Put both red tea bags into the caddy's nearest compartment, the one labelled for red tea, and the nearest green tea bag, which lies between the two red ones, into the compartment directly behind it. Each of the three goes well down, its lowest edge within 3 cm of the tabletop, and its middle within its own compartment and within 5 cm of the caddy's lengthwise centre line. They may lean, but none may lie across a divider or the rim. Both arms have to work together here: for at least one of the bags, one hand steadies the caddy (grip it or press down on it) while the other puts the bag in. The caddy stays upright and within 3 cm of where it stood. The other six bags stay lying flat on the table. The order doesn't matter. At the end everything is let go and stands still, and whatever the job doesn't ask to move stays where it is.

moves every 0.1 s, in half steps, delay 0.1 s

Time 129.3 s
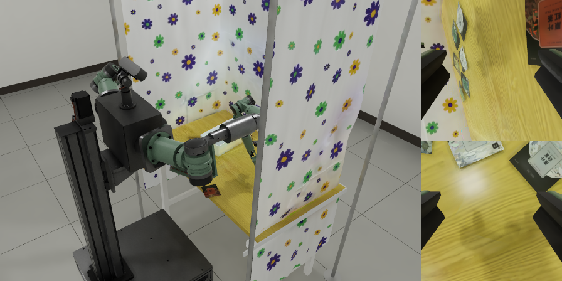C534 R557789636533594507520500402068e565685566 L496797613587549505451587498065e429764687

L426510449499506494500
L449506465e461530472
L468504479e464524481
L484502491
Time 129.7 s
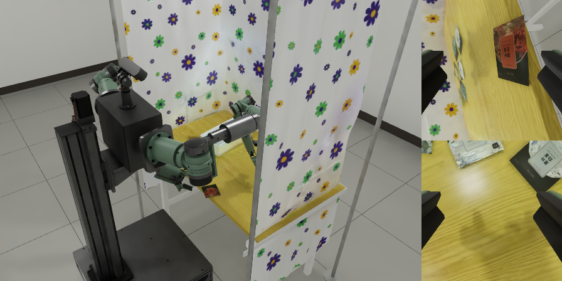C534 R557789636533594507520500402068e565685566 L482799604588547501453588499068e422770678

L497500498
hold
hold
L505508496500500500496
L509516494500498500500
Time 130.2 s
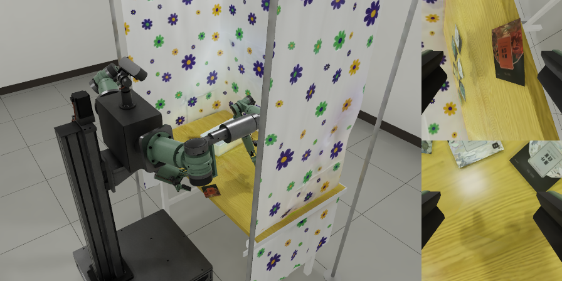C534 R557789636533594507520500402068e565685566 L481800603588547501453588499068e420771676

L520528490500494503483
L526540484500492503486
L530544482500490503479e478512469
L532544483499492504489e476512468
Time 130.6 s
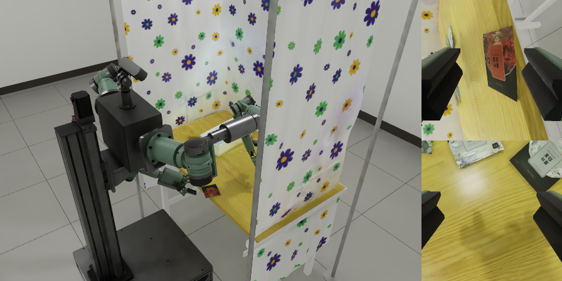C534 R557789636533594507520500402068e565685566 L486806601588548506452588497046e419772673

L533538489498494503489
L537532497
L529520501
L520510502
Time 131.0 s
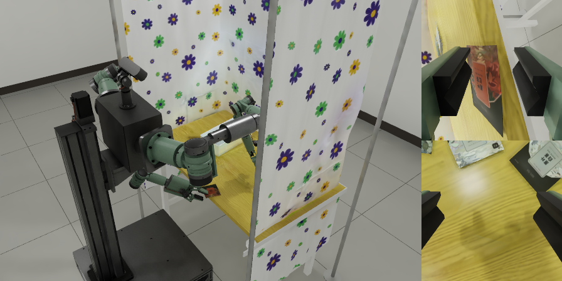C534 R557789636533594507520500402068e565685566 L493814599587549509451587495033e417773669

L510506500500500500474
L502502501500500500474e491504499
L500500500500500500486e491506499
hold
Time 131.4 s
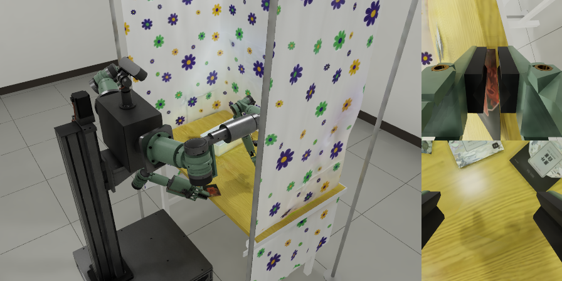C534 R557789636533594507520500402068e565685566 L495814599587549508452587495008e417772669

hold
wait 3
L500492500
L500484500
L502474501500500500493
